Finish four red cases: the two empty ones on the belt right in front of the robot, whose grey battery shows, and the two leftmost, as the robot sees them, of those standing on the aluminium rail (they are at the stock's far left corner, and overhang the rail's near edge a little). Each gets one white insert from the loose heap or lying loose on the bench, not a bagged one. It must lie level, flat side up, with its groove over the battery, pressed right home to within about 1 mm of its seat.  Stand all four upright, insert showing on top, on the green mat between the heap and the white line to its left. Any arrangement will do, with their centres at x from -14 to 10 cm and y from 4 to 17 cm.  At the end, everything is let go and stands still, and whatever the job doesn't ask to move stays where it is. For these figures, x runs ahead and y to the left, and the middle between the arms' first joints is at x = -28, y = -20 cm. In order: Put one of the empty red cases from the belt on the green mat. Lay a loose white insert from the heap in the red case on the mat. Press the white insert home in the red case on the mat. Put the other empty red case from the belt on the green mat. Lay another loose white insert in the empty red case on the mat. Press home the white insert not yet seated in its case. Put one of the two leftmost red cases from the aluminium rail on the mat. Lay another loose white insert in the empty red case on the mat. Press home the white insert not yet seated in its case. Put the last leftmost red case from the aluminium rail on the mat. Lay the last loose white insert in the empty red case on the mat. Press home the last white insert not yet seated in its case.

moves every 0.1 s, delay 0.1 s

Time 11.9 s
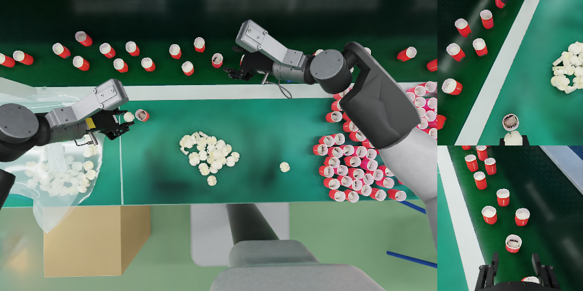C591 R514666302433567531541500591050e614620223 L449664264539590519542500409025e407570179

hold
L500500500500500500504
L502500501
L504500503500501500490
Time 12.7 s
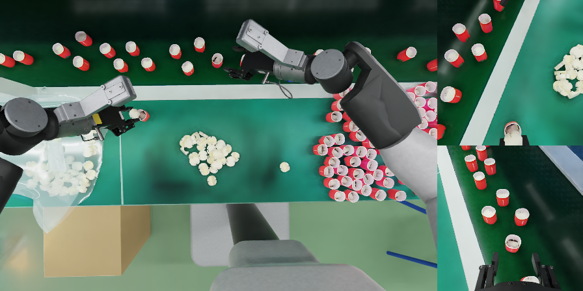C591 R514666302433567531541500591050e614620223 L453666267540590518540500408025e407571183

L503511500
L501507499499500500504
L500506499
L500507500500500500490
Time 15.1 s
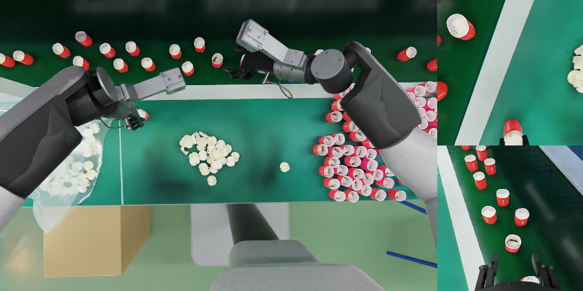C591 R514666302433567531541500591050e614620223 L453673267500600500539500408025e413571205

L500502499
L500502499499500500504
L500502499
L500502499500501501490
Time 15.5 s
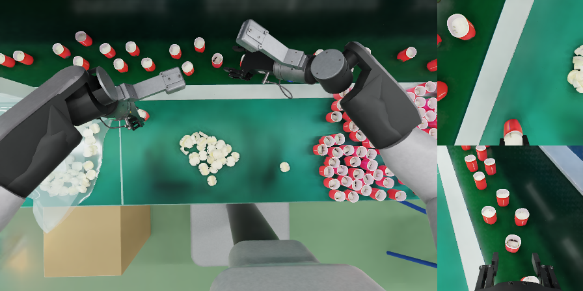C591 R514666302433567531541500591050e614620223 L453673267500600500540500408025e413571205

L500502499
L500502499500500500504
L500502499
L500502499500500500514
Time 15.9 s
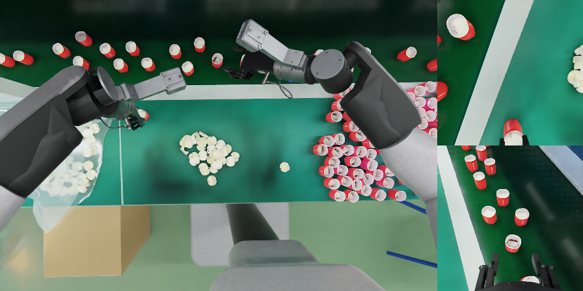C591 R514666302433567531541500591050e614620223 L453673267500600500539500408025e413571206

L500502499500500500513
L500501498499500500510
L501500496
L500497498
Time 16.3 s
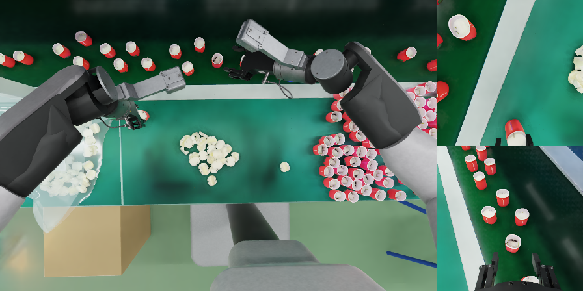C591 R514666302433567531541500591050e614620223 L453673267500600500539500408037e413571205

L500494500
L498495503501500500480
L497498505500500500480
L496499507500500500487
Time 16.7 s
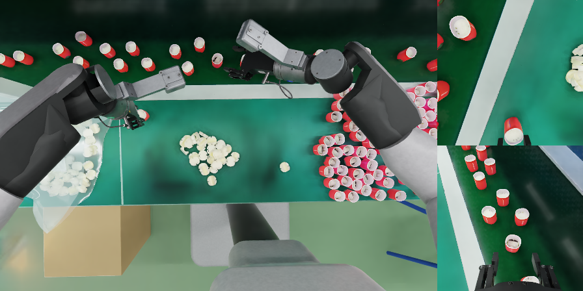C591 R514666302433567531541500591050e614620223 L453671267500600500539500408025e413571205

L496499508
L497501505
L499502502
L500506500
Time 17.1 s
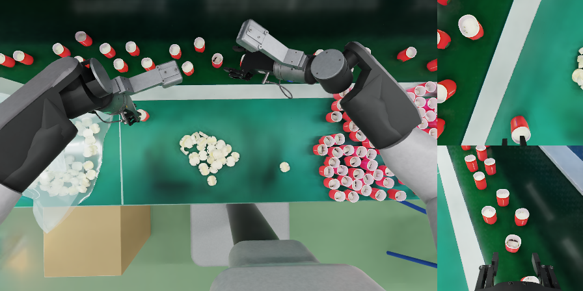C591 R514666302433567531541500591050e614620223 L452671270500600500540500408018e414571206

L500509499
L501510499
L501511500
L501510500
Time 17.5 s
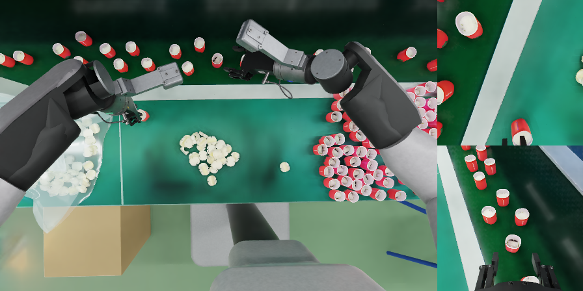C591 R514666302433567531541500591050e614620223 L452674270500600500539500408018e414572207

L500509499
L500506499
L500504499
L500503499
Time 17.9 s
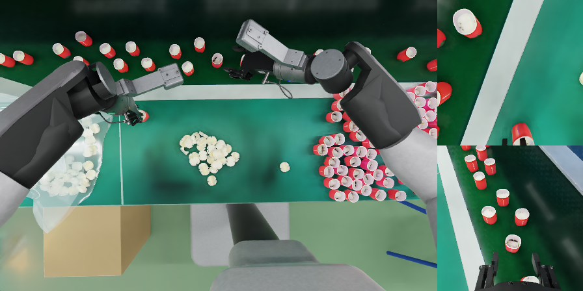C591 R514666302433567531541500591050e614620223 L452676270500600500540500408018e414572208

L500503499
L500503499
L500503499
L500503499
L500503499
L500503499
L500503499
L500503499
L500503499
L500503499
L500503499
L500503499
L500502499
L500500499
L500493499
L500487499
L501485500500501500500
L502487500500502500500
L509493495500512501500
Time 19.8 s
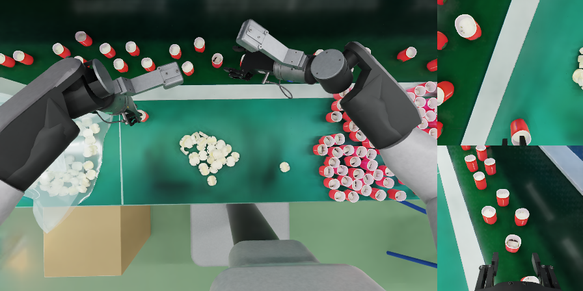C591 R514666302433567531541500591050e614620223 L452672270500600500538500408017e414571207

L516498491500522501500
L529500484500535500500
L536499481500544499500
L541499477499548499500
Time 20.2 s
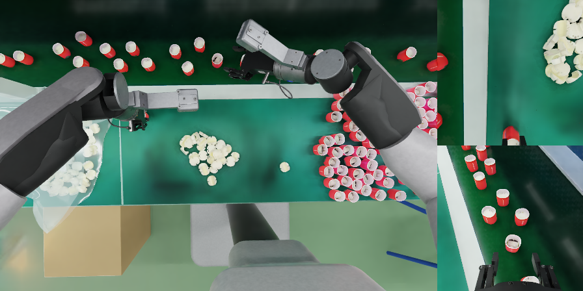C591 R514666302433567531541500591050e614620223 L460671265500600501500501400017e415568208

L541500477500549500500
L542500476500550500500
L541500476499550500500
L541499477499550500527
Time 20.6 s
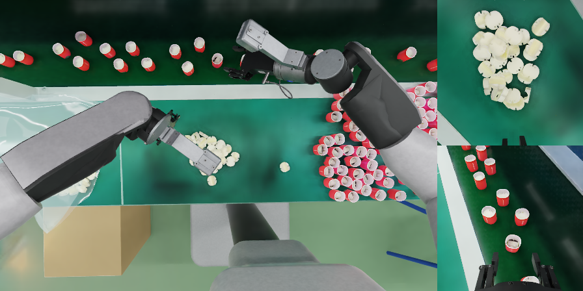C591 R514666302433567531541500591050e614620223 L476671256500600501434501425017e418566214

L541500477500550501527
L541500477500549500518
L542500476499550500500
L540500478500549500500
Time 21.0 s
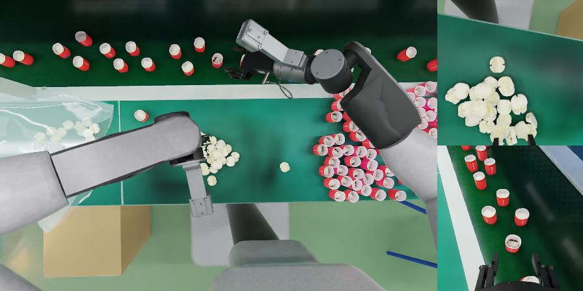C591 R514666302433567531541500591050e614620223 L492671247500600500401500488044e426564224

L540500478500548500500e530502529
L532501482499538500500e526505523
L527502485499529500500
L515502492500516500500
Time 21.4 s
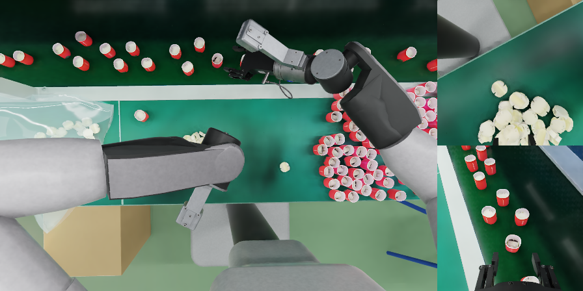C591 R514666302433567531541500591050e614620223 L506671239500600500412500547044e436564234

L507501496500507500500
L502501498
L502500499
hold
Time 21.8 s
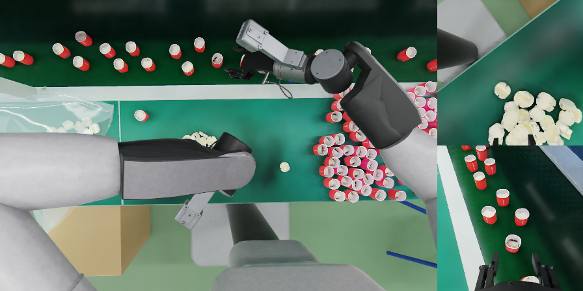C591 R514666302433567531541500591050e614620223 L508671238500600500417500556044e440564236

hold
R497500501500500500490 L499500499500498500500
R495500502500500500490 L498500499500495500500
R485500506500500500494 L492501500500483500500
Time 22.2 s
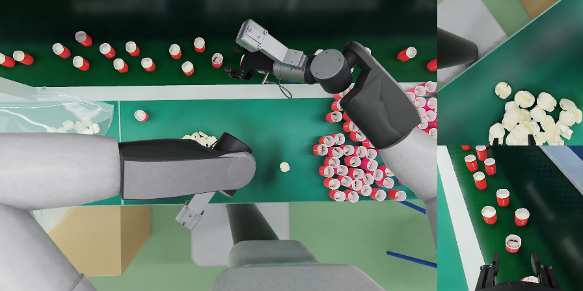C591 R514666302433567531541500591044e613620223 L508671238500600500416500555044e439564236

R477500509 L486501500500473500500
R475503508 L479502499500463500500
R480506508 L475502498500456500500
R489512505 L474502498499454500500
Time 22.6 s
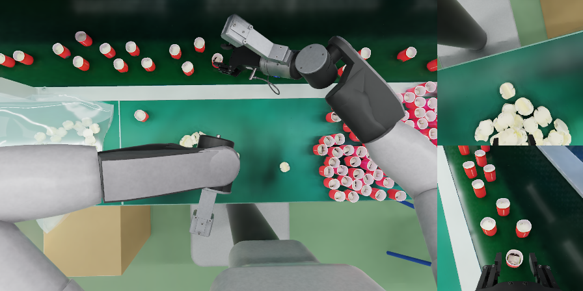C591 R506668305433567531541500591041e607620226 L502671238500600501401500513044e432566230

R495515502 L474502498499453499500
R499519500 L474501499500453500500
R499520499 L474501498500453500500
R499516499 L478501499500458500500
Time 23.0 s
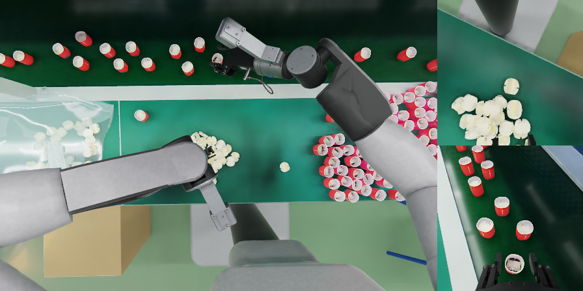C591 R505673306432567531541500591041e604621226 L492672238500600500415500447044e422569220

R499512499 L480502499500462500500
R499507500 L487501499500475500500
R499504500 L492501498500486499500
L497500499500494499500
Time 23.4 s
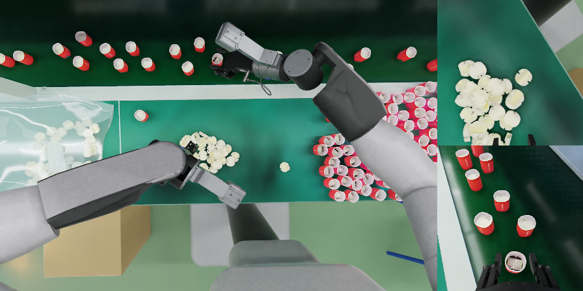C591 R505677306433567531541500591041e602622226 L485673238500600500447500415044e417571212

Le500496501
Le502496503
hold
hold
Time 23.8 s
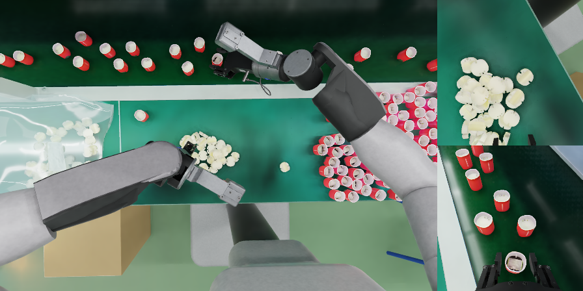C591 R504678306433567531541500591041e602622226 L485673238500600500450500413044e416571211

hold
hold
R500500500500500500477 L501500500500497500488
R500500500500500500477 L502500499500495500488
R500500500500500500485 L507501497500487500492
